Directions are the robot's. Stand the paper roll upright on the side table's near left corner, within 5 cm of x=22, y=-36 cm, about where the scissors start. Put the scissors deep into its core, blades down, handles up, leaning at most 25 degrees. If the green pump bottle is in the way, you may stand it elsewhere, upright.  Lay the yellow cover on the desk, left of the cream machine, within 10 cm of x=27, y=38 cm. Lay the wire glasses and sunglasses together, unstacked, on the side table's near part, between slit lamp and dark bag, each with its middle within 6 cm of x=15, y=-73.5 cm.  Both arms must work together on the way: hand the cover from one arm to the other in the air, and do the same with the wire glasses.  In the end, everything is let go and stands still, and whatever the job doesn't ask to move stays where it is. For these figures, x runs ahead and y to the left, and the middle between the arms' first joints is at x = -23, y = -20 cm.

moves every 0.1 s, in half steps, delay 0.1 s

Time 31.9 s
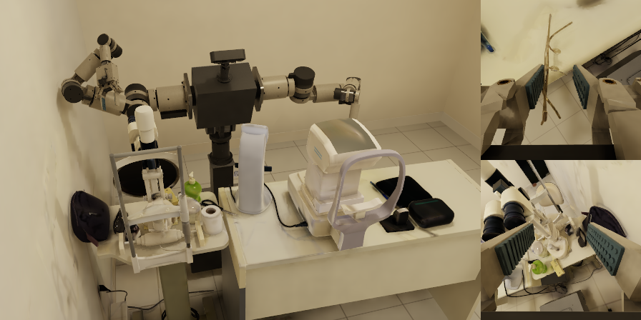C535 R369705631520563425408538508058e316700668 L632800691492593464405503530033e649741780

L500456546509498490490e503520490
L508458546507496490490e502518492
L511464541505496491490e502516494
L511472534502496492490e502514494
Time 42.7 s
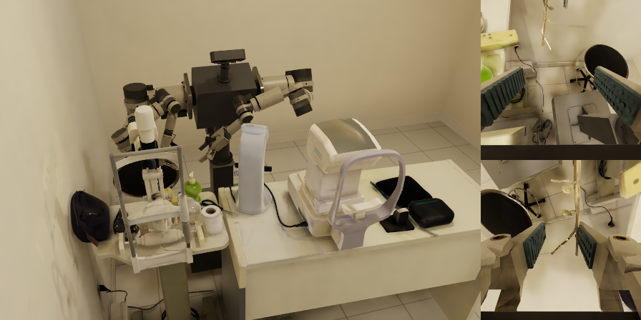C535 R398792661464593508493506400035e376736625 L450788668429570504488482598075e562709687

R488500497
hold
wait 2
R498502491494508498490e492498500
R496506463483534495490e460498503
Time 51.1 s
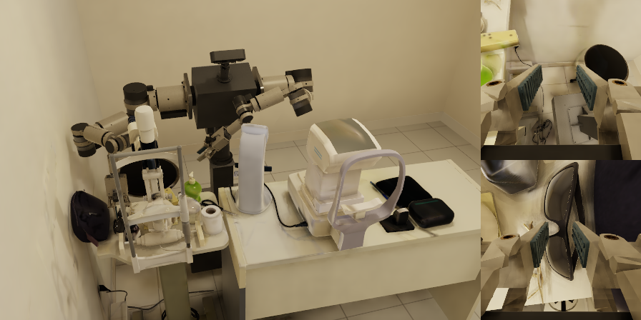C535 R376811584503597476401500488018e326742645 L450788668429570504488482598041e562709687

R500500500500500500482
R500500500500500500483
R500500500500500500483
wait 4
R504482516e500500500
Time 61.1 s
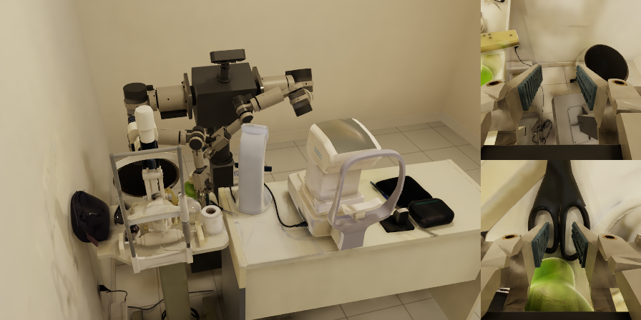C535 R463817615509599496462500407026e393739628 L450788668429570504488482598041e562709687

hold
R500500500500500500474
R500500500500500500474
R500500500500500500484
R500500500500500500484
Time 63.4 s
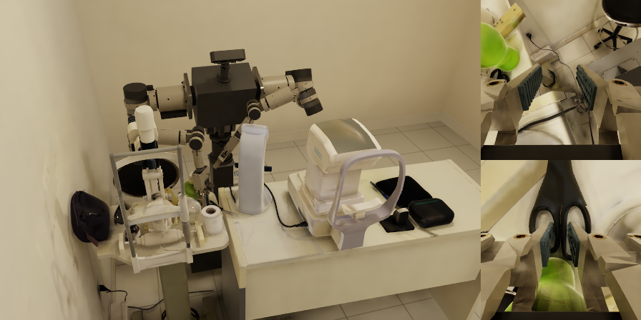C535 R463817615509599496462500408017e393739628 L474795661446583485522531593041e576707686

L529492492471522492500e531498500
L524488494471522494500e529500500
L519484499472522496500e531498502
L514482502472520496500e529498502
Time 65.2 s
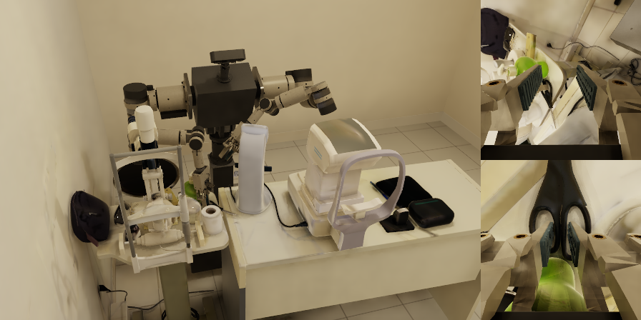C535 R464816615510599495460500408017e393739628 L480785663440574468551566556041e589707687

R519474493495520495490e504496501
R525464492494528492490e506494502
R529456492495532488490e504494501
R530450490496536484490e504492501
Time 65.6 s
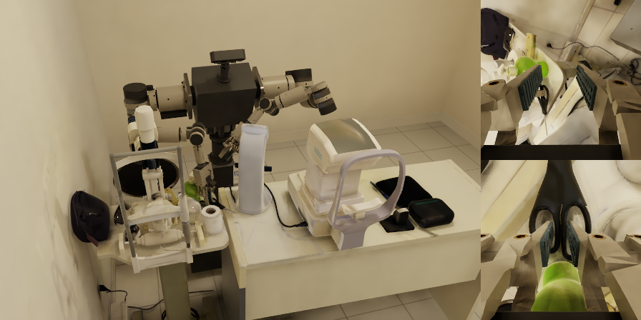C535 R469809613515598490443500418017e394738628 L480785663440574468551566556041e589707687

R532446490496538484490e504492501
R530446490496536484490e508492502
R527450491499534483490e504494501
R522456494500530485490e504494501
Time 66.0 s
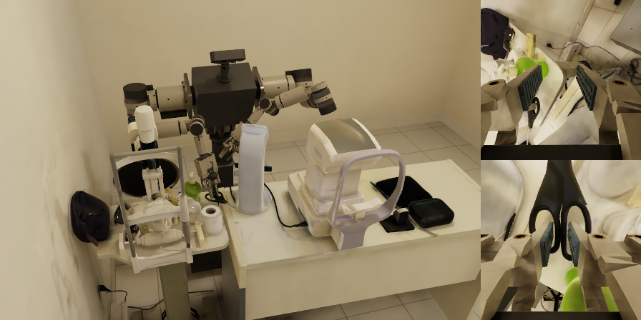C535 R476797610523595481421508440017e395736628 L480785663440574468551566556041e589707687

R518466495499522489490e504494501
R511480497500512494490e500498500
R504492501e498500499
hold
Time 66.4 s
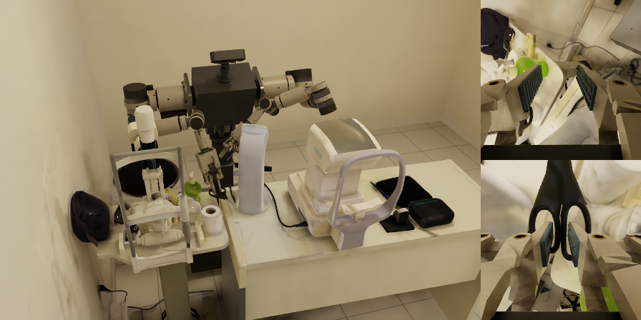C535 R478793610526594479416511446017e395736628 L480785663440574468551566556041e589707687

hold
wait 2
R498506522507500496490e487508496
R492516581529498487490e463522492
R480518644549494482490e436538490
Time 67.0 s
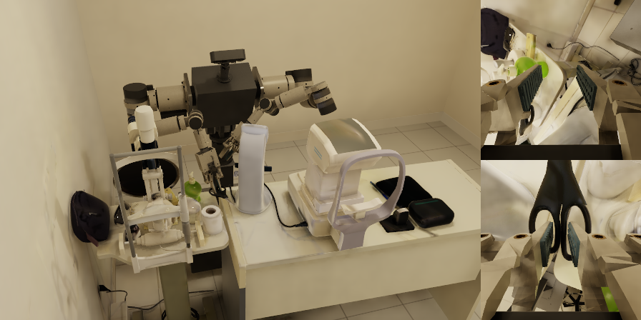C535 R477795619530595489418520447017e391738628 L480785663440574468551566556041e589707687

R461504682559494481490e421546492
R448486687561496482490e413548498
R445478651549496489490e426540504
R459484592529496494490e455526504
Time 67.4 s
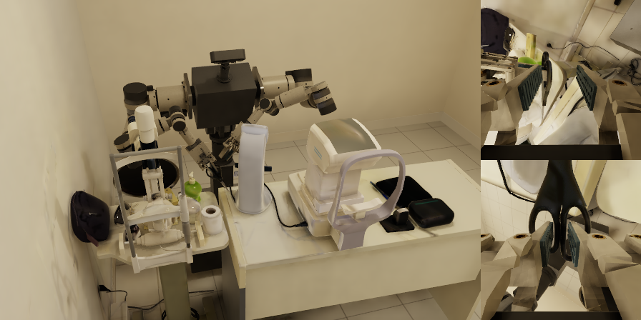C535 R467793657541586530424550460017e377746627 L480785663440574468551566556041e589707687

R485494531509500496490e482510503
R496500505
hold
hold
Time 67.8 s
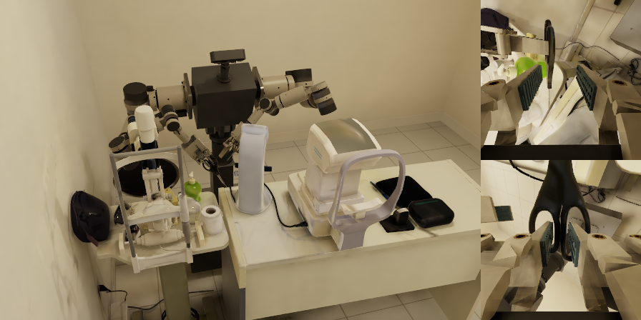C535 R465792661542584534425553462017e372749627 L480785663440574468551566556041e589707687

hold
R507496512511506499490e496500501
R520484539535522495490e476506504
R527474551552534494490e461510506
R519476535540528497490e467508505
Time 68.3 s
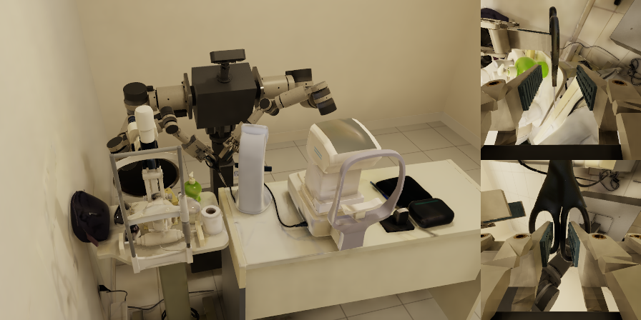C535 R469788669552572547422562491017e369749628 L480785663440574468551566556041e589707687

R507490510516512500490e487504503
hold
hold
hold
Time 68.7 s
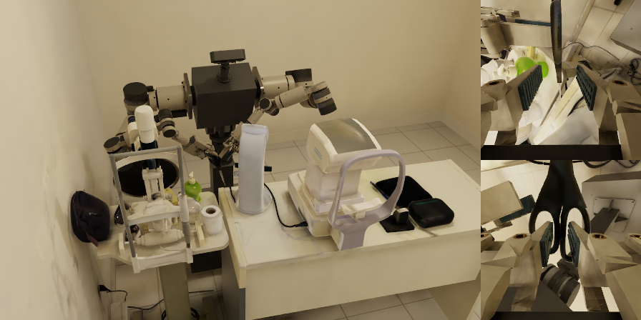C535 R470787670553570548422563496017e366750628 L480786662440573468551566556041e586709686

hold
L484520491502500501500e483512493
L453556476504502499500e447532483
L450560478505504497500e440534483
L476530491e471516494
L496506499
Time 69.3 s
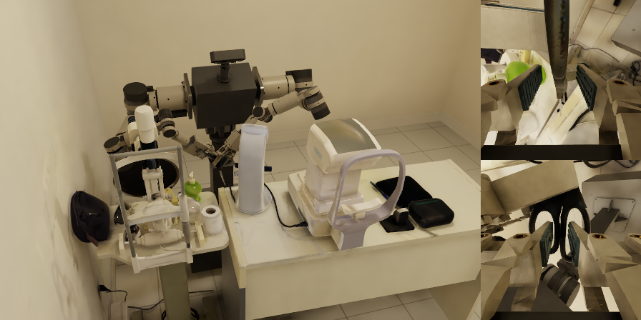C535 R470787670553570548422563496017e366750628 L472794659440575471552564557041e581712685

hold
hold
hold
L500500500500500500460
L500500500500500500460
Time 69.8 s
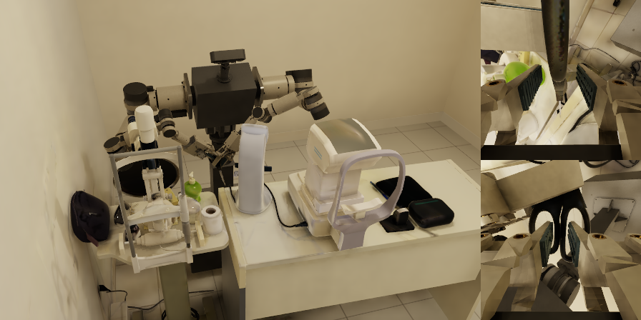C535 R470787670553570548422563496017e366750628 L472794659440575471552564557019e580712685

L500500500500500500472
L500500500500500500491
L500500500500500500492
L500500500500500500492
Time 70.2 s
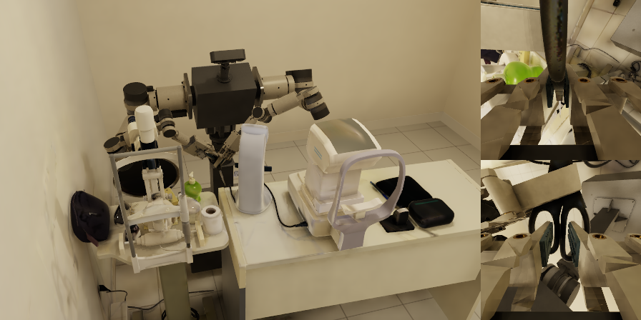C535 R470787670553570548422563496017e366750628 L472794659440575471552564557009e580712685

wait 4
R500500500500500500514
R500500500500500500510
R500500500500500500507
hold
hold
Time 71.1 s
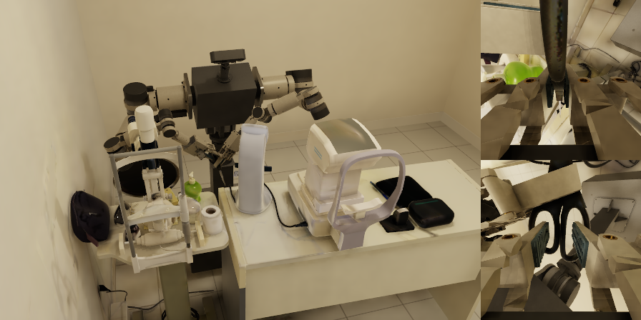C535 R470787670553570548422563496026e366749628 L472794659440575471552564557009e580712685

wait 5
R492490492e492496500
R475470478e480484498
R475464476e480480498
R489482487e490490499
R499496498
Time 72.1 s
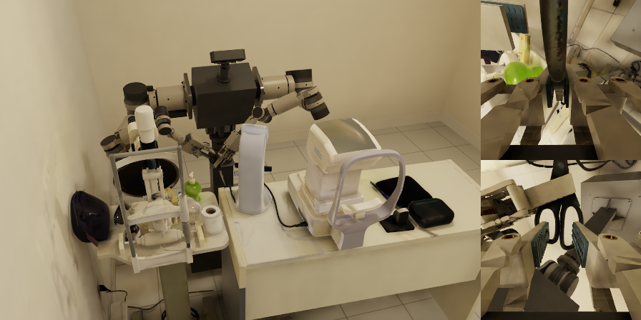C535 R466782666553570548422562496026e364747628 L472794659440575471552564557009e580712685

hold
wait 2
R497504497490492499500e509496498
R490512483459474499500e531486492
R489512459425458500500e560474488
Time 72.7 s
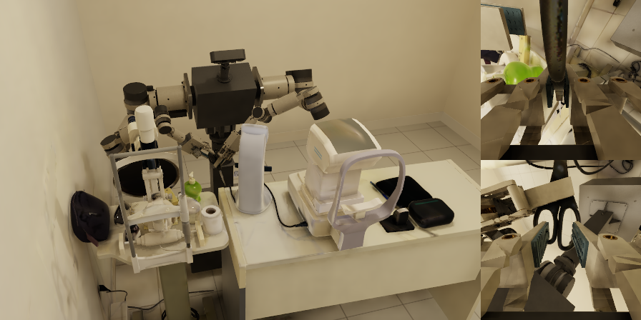C535 R464784664549576542423561479026e367745627 L472794659440575471552564557009e580712685

R496496434409450499500e576466490
R508472421411452500500e574462494
R514456427423464499500e567466498
R512462456451480497500e541480501
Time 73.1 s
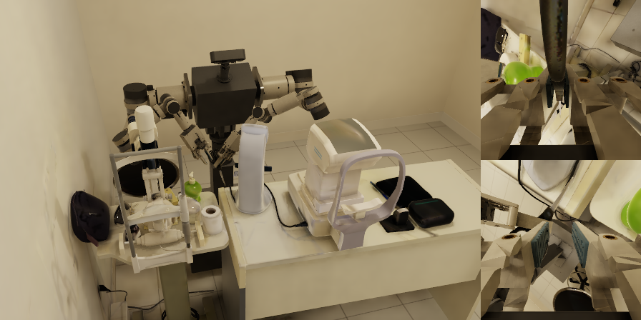C535 R465779648541591500440527425026e380739626 L472794659440575471552564557009e580712685

R506484485482492499500e515492500
hold
hold
hold
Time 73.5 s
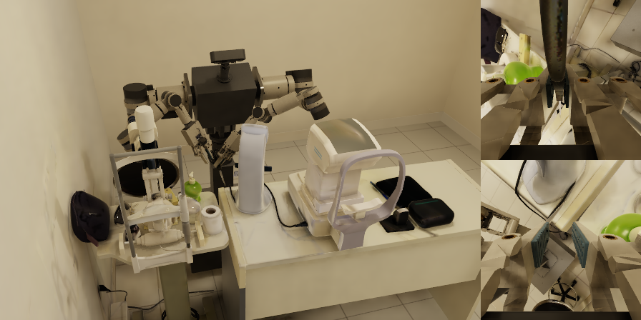C535 R466777646542591494443521421026e384738626 L472794659440575471552564557009e580712685

hold
R509500484501504498500e500502500
R529502440497514495500e500508500
R545510384491526493500e501512502
R541522333485534494500e499516502
R520532294478538496500e497520503
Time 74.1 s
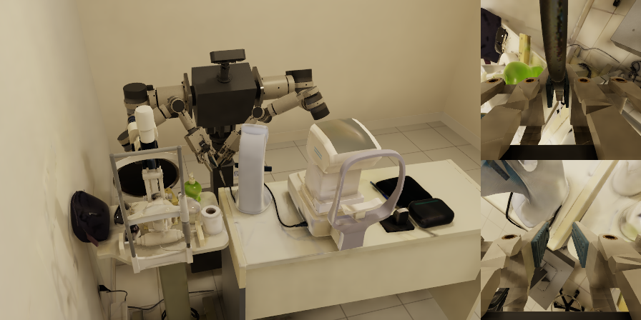C535 R474779621544587480430519431026e384740626 L472794659440575471552564557009e580712685

R491538290472536503500e499522504
R464536301470532510500e503520503
R455528348476524512500e501514502
R467518412485514508500e499508502
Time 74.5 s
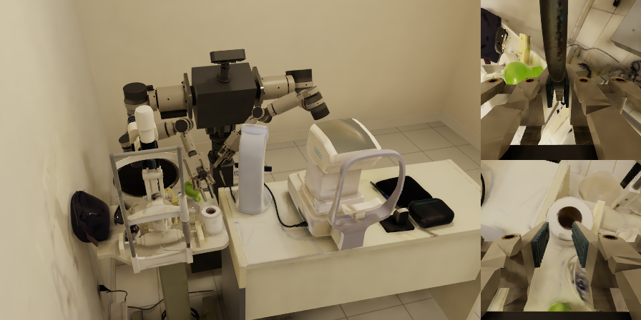C535 R468786578531582451415501448026e384743627 L472794659440575471552564557009e580712685

R486508469495504503500e498504501
R497502495
hold
hold
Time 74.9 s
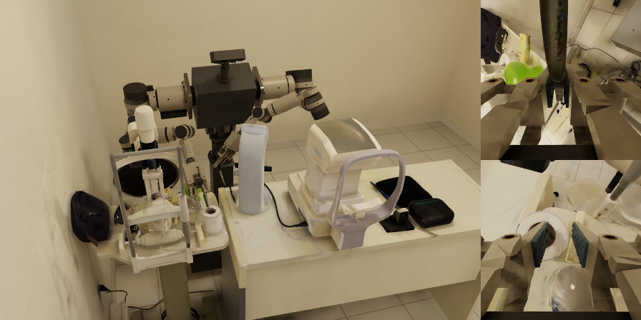C535 R467787575530581450414500449026e384744627 L472794659440575471552564557009e580712685

hold
R500500500500500500515
R500500500500500500515
R500500500500500500510
hold
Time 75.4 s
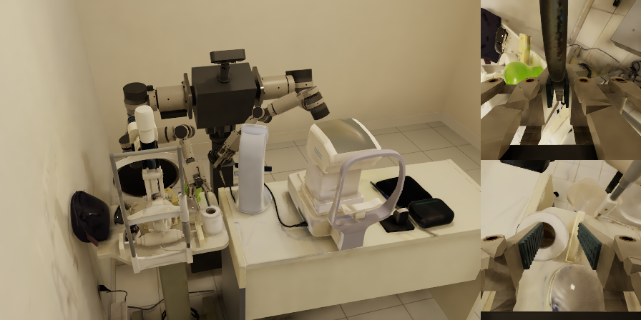C535 R467787575530581450414500449040e384744627 L472794659440575471552564557009e580712685

hold
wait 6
R501518498e499510502
R501550496e496530505
R501556498e496532507
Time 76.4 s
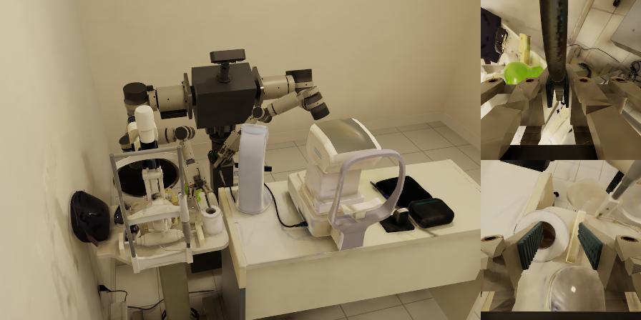C535 R467793575530581450414500449040e383747627 L472794659440575471552564557009e580712685

R498530499e497516503
R498506499
hold
hold
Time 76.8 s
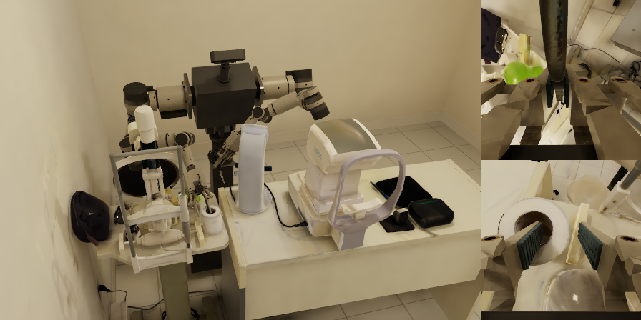C535 R467796575530581450414500449040e383749628 L472794659440575471552564557009e580712685

hold
R500500500500500500460
R500500500500500500460
R500500500500500500472
R500502500500500500486
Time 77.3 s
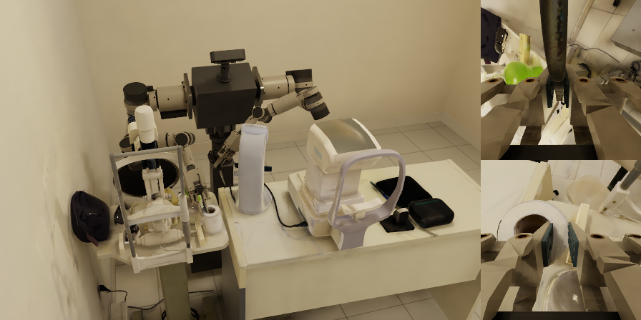C535 R467795574530581450414500449015e383749628 L472794659440575471552564557009e580712685

R500502500500500500486
R500500500500500500486
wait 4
R504494514e502496501
R510480546e505488497
R511464578e505478495
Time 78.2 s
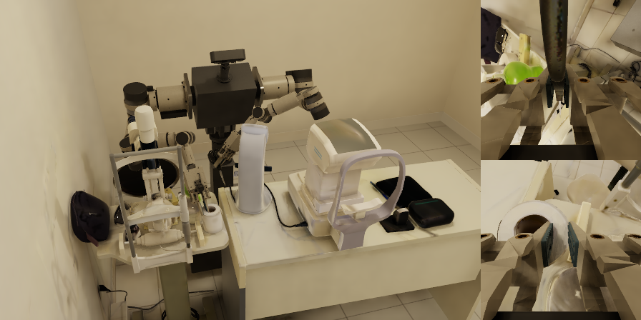C535 R468794579530581450414500449015e383748628 L472794659440575471552564557009e580712685

R508458590e505474495
R501464579e505476497
R498476551e502484499
R500490516e501494498
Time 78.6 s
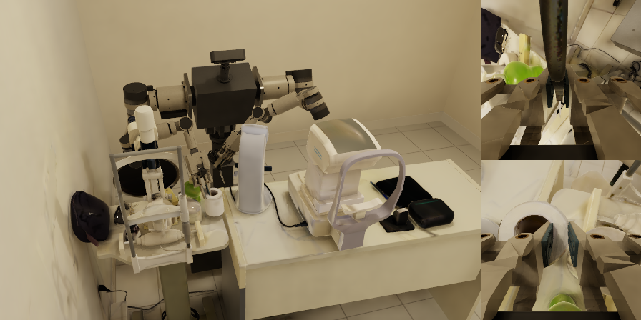C535 R468787596530581450414500449015e384744627 L472794659440575471552564557009e580712685

R501496502
R500498500
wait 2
R496512515e498508501
R486538550e493526504
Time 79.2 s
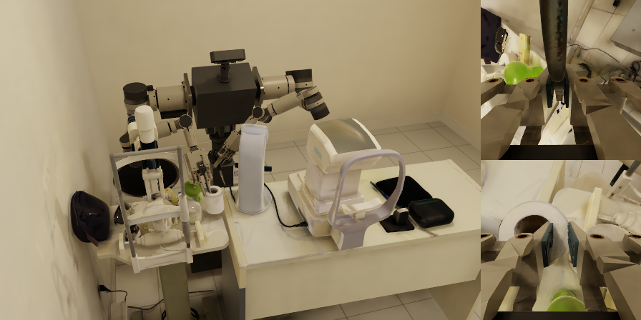C535 R468787597530581450414500449015e384745627 L472794659440575471552564557009e580712685

R476552576e492540508
R480540563e494532507
R492518527e497514503
R499504504
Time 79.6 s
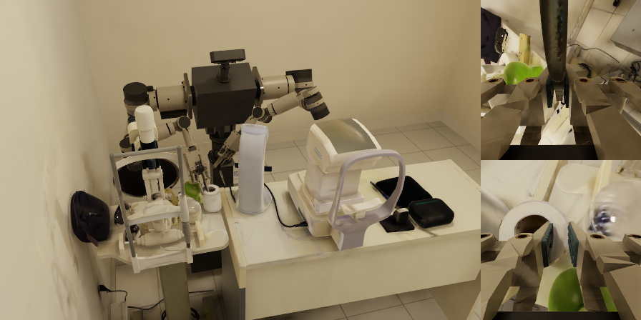C535 R464795609530581450414500449015e383750628 L472794659440575471552564557009e580712685

hold
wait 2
R500500500500500500517
R500500500500500500517
R500500500500500500514
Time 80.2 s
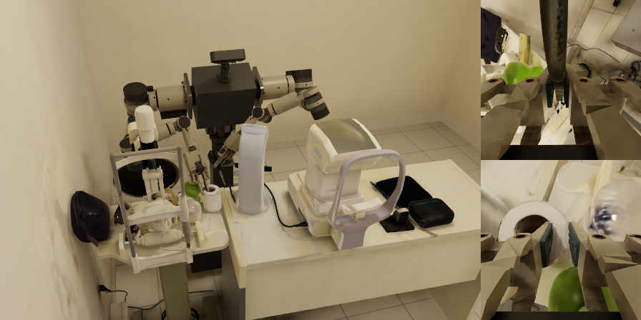C535 R464795609530581450414500449028e383750628 L472794659440575471552564557009e580712685

hold
hold
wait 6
R498484501e502490499
R495452509e508470494
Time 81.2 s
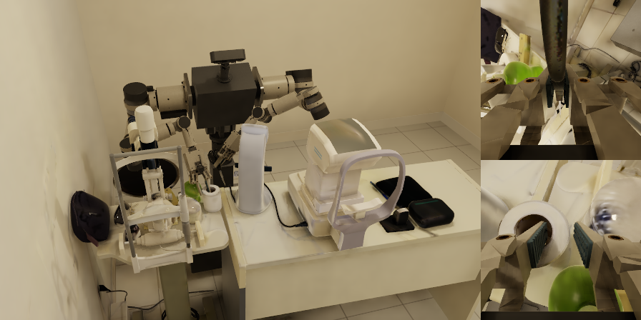C535 R464792609530581450414500449031e383748628 L472794659440575471552564557009e580712685

R497446512e510466494
R499474504e505484497
R500494500
hold
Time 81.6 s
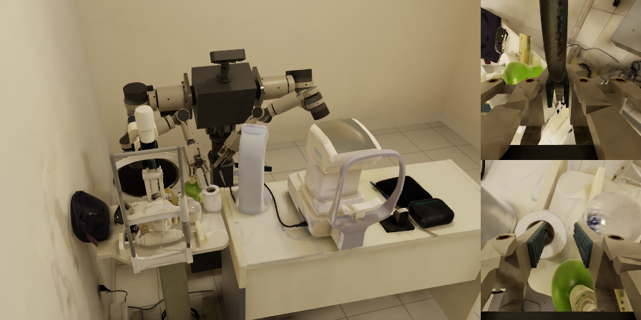C535 R463787610530581450414500449031e384745627 L472794659440575471552564557009e580712685

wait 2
R502498507502496501500e500498500
R503494526505488504500e499490498
R505488549509478505500e499480498
R505482572510468507500e495472495
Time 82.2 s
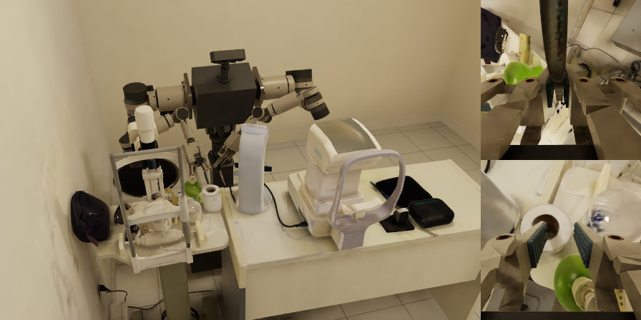C535 R464786619533585459422501438031e384741626 L472794659440575471552564557009e580712685

R500478589512460510500e495464495
R492476602512454510500e493462496
R483474603510452509500e491462495
R477474606510452509500e492462498
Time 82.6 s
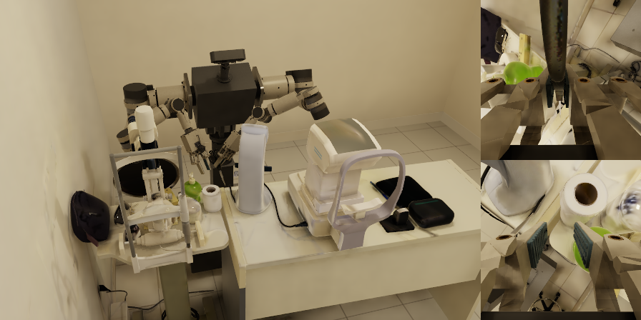C535 R462782639537590477444502417031e383735626 L472794659440575471552564557009e580712685

R471478596508454508500e494466498
R470482579504460507500e494470500
R473488559503472505500e498476501
R484494535501484502500e498486499
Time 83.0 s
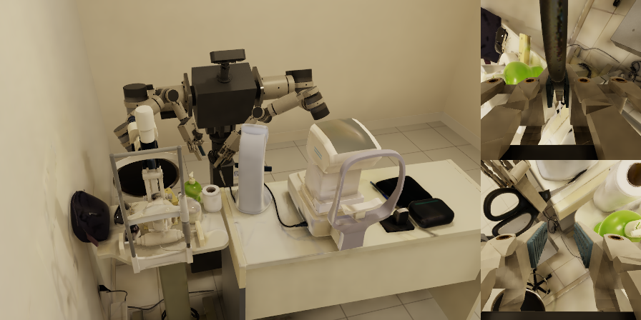C535 R455778657536593492471504404031e381729626 L472794659440575471552564557009e580712685

R495496511499494502500e502494501
hold
hold
hold
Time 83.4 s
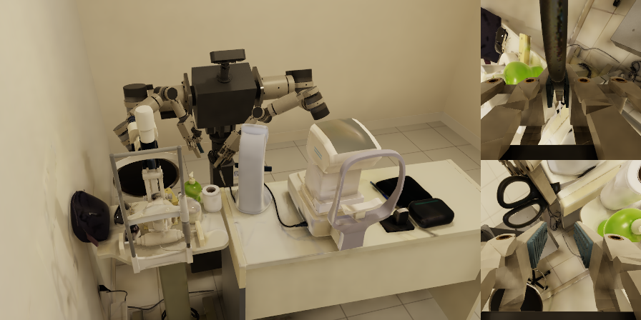C535 R455778658536593493473503404031e379729626 L472794659440575471552564557009e580712685

hold
R490512483503510503500e486508498
R463544440508536508500e453528497
R420582399514564516500e416546501
R379612385518580524500e393556510
R353622403517582528500e393556520
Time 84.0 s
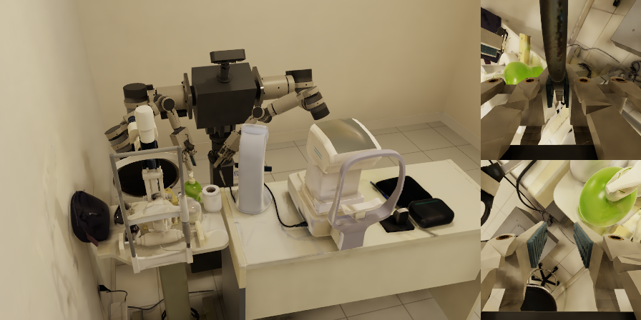C535 R438794639521597490435506425031e367735626 L472794659440575471552564557009e580712685

R356608435513568527500e410546525
R402570470509542519500e445528518
R461526491504516507500e479510509
R494504498
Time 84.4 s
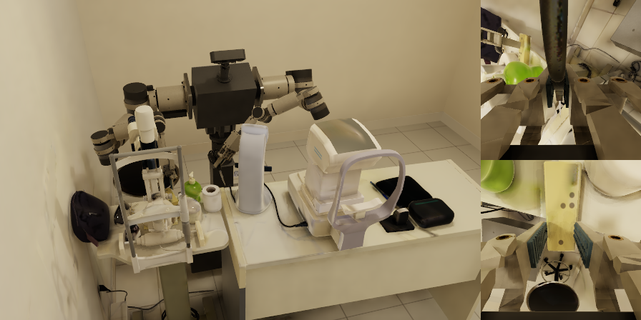C535 R418809630504600492413500451031e353742630 L472794659440575471552564557009e580712685

hold
hold
hold
L499498496500498500492e498500499
L497492482499490502492e494502500
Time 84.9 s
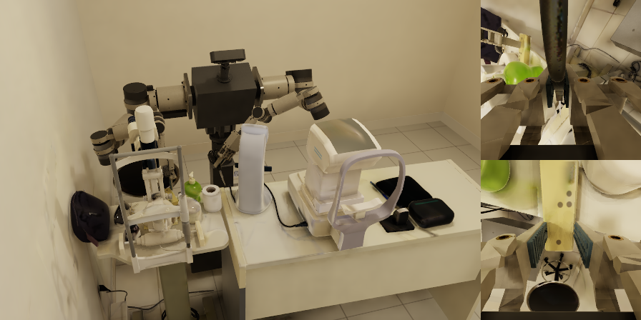C535 R418809630504600492413500451031e352743630 L472794658441575470551564558009e580712685

L495484467499480504492e490504499
L494476455496474507492e488506499
L490466445495470511492e486508498
L490456439494464515492e484508498
